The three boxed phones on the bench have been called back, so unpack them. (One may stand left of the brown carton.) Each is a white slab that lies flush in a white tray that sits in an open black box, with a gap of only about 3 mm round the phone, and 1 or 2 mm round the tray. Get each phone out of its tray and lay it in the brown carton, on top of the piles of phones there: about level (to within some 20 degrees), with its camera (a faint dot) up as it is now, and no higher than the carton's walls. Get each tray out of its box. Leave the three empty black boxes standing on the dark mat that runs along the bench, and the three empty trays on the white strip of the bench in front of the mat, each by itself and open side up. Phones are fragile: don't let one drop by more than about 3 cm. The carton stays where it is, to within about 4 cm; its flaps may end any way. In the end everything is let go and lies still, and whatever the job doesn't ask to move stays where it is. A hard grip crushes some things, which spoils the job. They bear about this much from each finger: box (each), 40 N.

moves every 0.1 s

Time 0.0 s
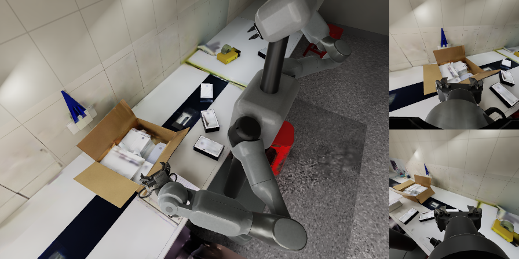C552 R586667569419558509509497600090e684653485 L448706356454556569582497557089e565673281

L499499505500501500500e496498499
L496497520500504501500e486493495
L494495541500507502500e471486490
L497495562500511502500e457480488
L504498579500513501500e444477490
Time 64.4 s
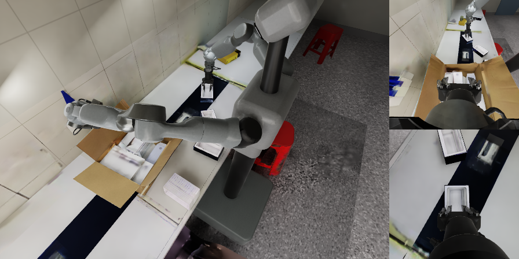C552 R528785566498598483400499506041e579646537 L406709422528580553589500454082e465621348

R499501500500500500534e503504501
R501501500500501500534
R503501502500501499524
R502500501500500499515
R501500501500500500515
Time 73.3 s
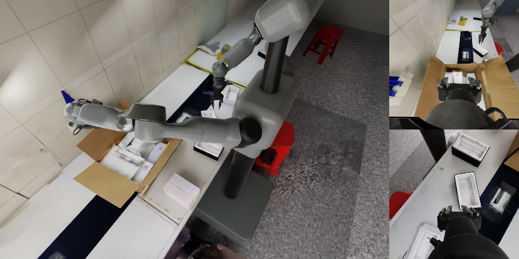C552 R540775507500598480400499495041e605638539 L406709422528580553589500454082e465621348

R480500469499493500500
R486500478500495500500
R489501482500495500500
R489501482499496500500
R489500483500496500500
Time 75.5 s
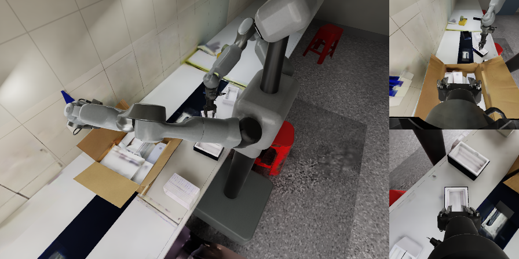C552 R529783488502598478402499482041e582642537 L406709422528580553589500454082e465621348

R500511500
R500504501
R499500502501500500535
R499500501501500500535
R499500500500500500525
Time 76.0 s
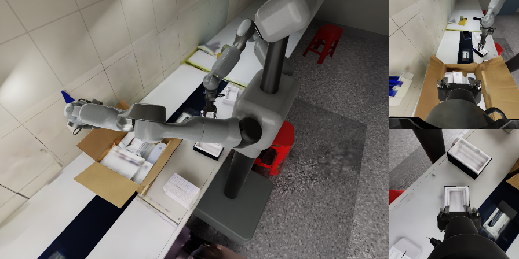C552 R529785489503598479402499482059e581643537 L406709422528580553589500454082e465621348

R500500500500500500515
R500500500500500500515
R500500501500500500515
R499492503500500500515
R498485505500501500515
R492488518500505501515
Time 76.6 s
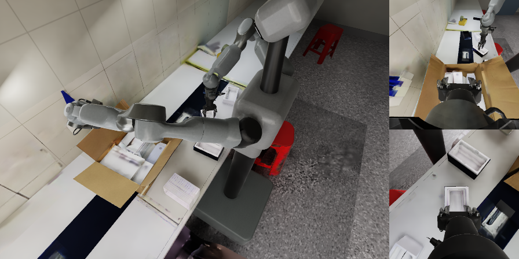C552 R528782490503598479401499483059e582642537 L406709422528580553589500454082e465621348

R488495530500508501515
R490499527500507500515
R490500527500507500515
R488500531500508500515
R490500527501507500515
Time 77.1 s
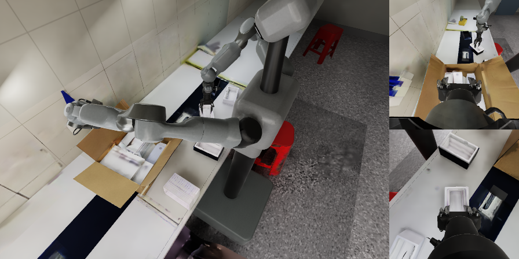C552 R523781504500598479400499495059e585642538 L406709422528580553589500454082e465621348

R491500526501507500515
R489500530500509500515
R491500527500507500515
R491500527500507500515
R489501530500508500515
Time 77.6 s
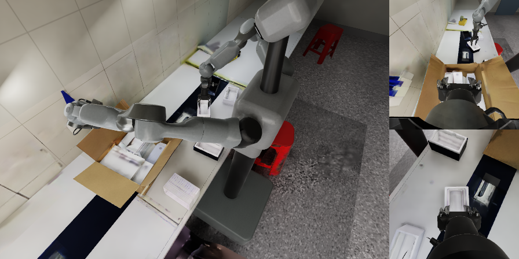C552 R518781516497598478400499507059e586643538 L406709422528580553589500454082e465621348

R491501527501507500515
R491501526500507500515
R489500530499508500515
R491500527501506500515
R490500526501506500515
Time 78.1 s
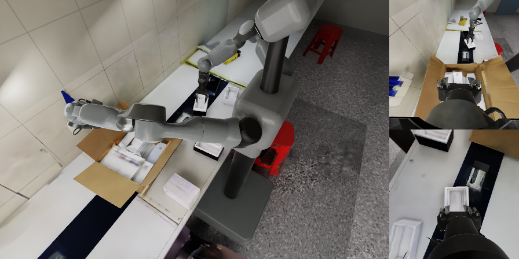C552 R513781530495598479402499519059e585645538 L406709422528580553589500454082e465621348

R488501529500508500515
R490501526500507500515
R492497523500506500515
R491494522500506500515
R491494522501505500515
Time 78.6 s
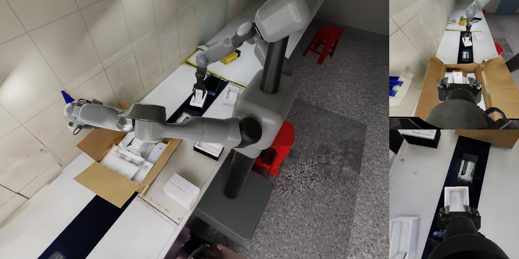C552 R509780542492598480405499531059e583647538 L406709422528580553589500454082e465621348

R495480511500502500515
R498465503500501500515
R497473502500501501515
R498489501500500501515
R502499499500500500515
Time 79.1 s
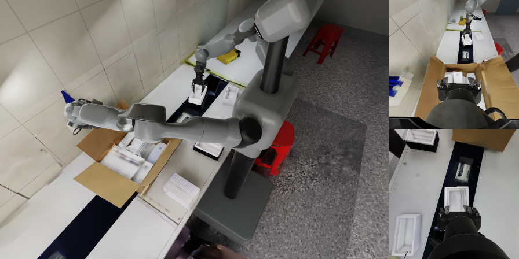C552 R508771544492598480405499532059e585643538 L406709422528580553589500454082e465621348

R502500499500500500515
R501500501500500500515
R501500501500500500515
R501500501500500500515
R513500492500501500515
R524500482500500500515
R531500476499500500515
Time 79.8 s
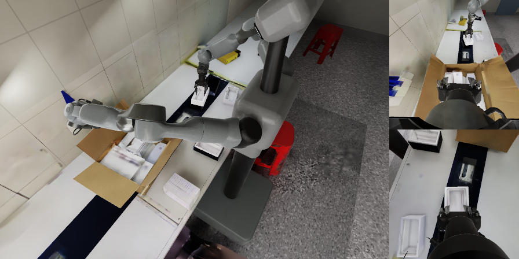C552 R514771540492598481405499532059e591642538 L406709422528580553589500454082e465621348

R519499485499500500515
R518499485499500500515
R523499481500500500515
R530500476499500500515
R521499483499500501515
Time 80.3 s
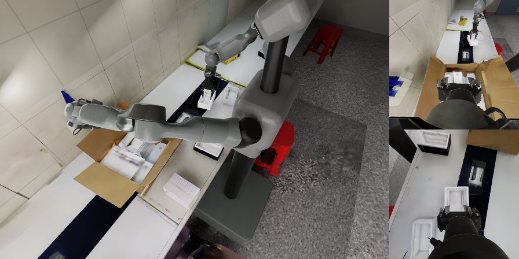C552 R525771531493598480405499532059e603640539 L406709422528580553589500454082e465621348

R521499483500500501515
R525499480500500500515
R530499475499500500515
R520499483499500500515
R519503482499500501515
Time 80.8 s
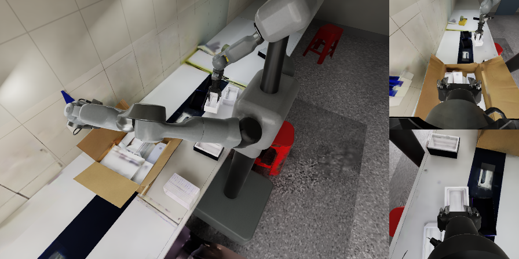C552 R536771522492598480405499532059e615641538 L406709422528580553589500454082e465621348

R523507481500500501515
R529509476499501500515
R520505484499501500515
R511511490499500500515
R506516495500500500515
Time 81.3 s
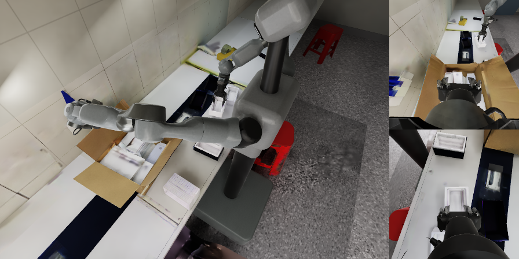C552 R545775515491598480405498533059e623644537 L406709422528580553589500454082e465621348

R508519494500500499515
R506516495500499499515
R505512497500499499515
R503510499500500500515
R502509500500500500515
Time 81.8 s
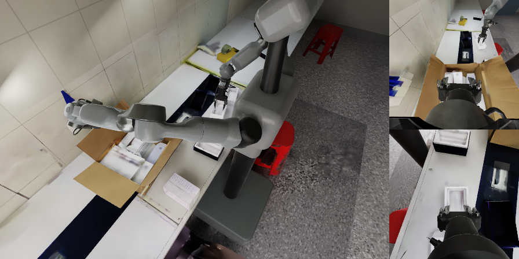C552 R547782513491598480405498533059e620645538 L406709422528580553589500454082e465621348

R502508499500499499515
R501507499500499499515
R500506500500500500515
R499506500500500500515
R499505499500500500515
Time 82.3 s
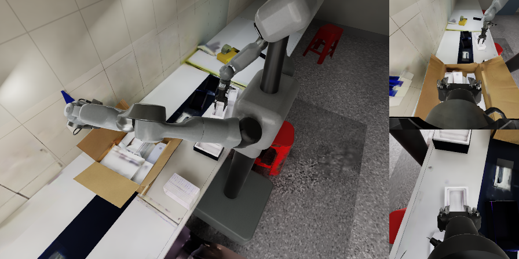C552 R548785513492598480405499532059e618646539 L406709422528580553589500454082e465621348

R499503499500500500515
R499501500500500500515
R498500500500500500480
R498500500500500500480
R499500500500499500484
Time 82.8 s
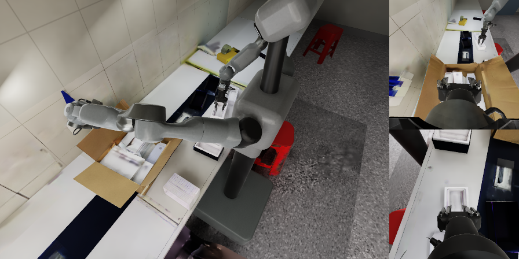C552 R548785513492598480405499532045e617646539 L406709422528580553589500454082e465621348

hold
hold
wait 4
R500487500
R500475500
R497468500
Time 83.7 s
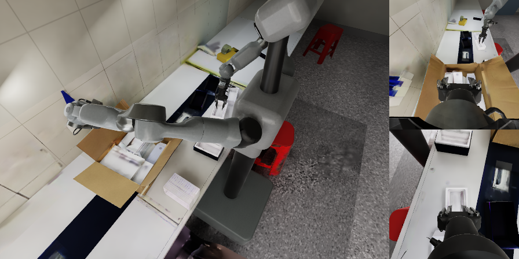C552 R548780513493598480405500531041e620645538 L406709422528580553589500454082e465621348

R498468500
R497480500
R497493499
hold
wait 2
R500499498500499500500e498500500
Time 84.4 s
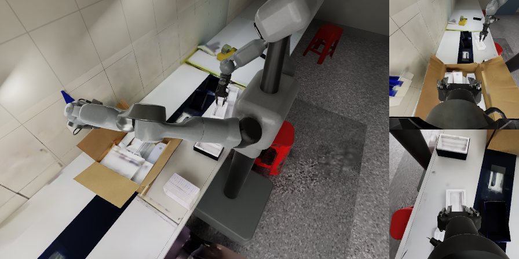C552 R547773513492598480405499531041e624643537 L406709422528580553589500454082e465621348

R497499495501493498500e486497503
R492499490503484496500e468496506
R485499481504475495500e450496507
R479501469504469494500e436500506
R474504455504465493500e424508502
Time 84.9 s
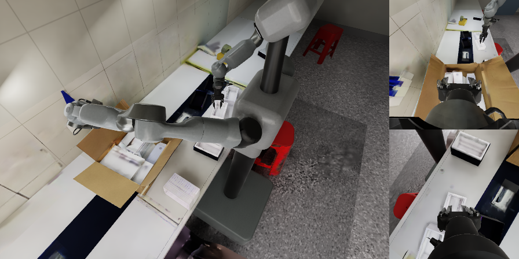C552 R542773505507599486400506495041e605644539 L406709422528580553589500454082e465621348

R471506439502461494500e416517496
R470508421499459496500e414527489
R472509408497460497500e416537480
R476507398494462499500e421545472
R481503394492465501500e431548467
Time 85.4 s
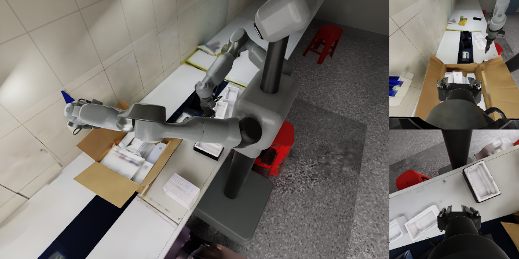C552 R528775466518598493426509434041e568658532 L406709422528580553589500454082e465621348

R487498398492470502500e443547464
R492495409492476502500e455542464
R496494427492482502500e468533470
R498495454495490502500e482521481
R499498480498496501500e492509491
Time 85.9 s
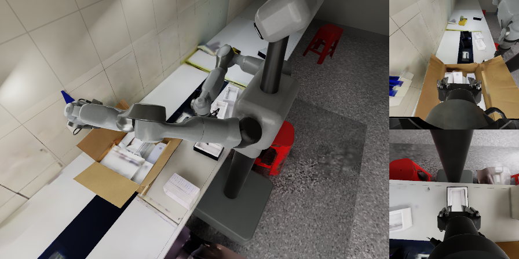C552 R524773433518598489450499413041e550674520 L406709422528580553589500454082e465621348

R500499494
hold
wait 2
R500514498
R500529497
R503532498e492503492
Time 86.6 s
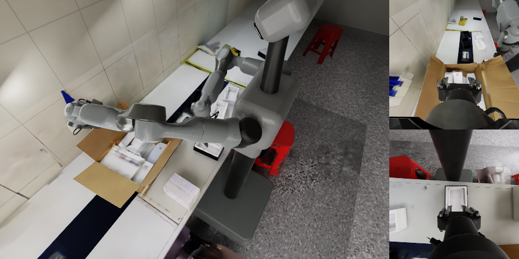C552 R524780432517598488451498413041e549677518 L406709422528580553589500454082e465621348

R503526499e491498493
R500513502
R499505501
R499501500500500500535
R500501500500500500535
